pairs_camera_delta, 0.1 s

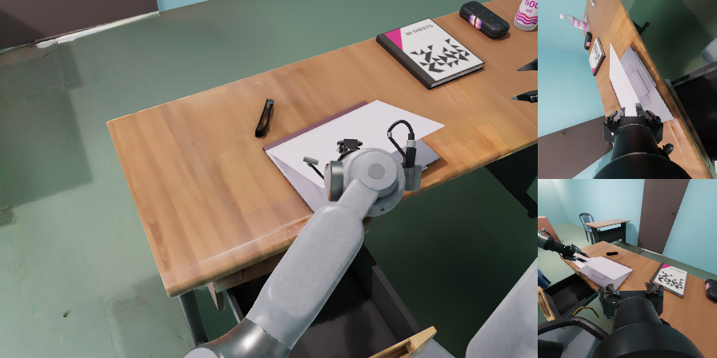R 491 -189 975, -74 8 67, 41 -73 54, 88. L 143 -40 981, 1 -15 99, -3 99 15, 30. Camera 846, 0 -62 -79

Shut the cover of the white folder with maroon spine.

R: grip=+1 | L: position x=+12 y=+24 z=+19 rotation rx=-0.4 ry=+0.0 rz=-1.0 grip=+1
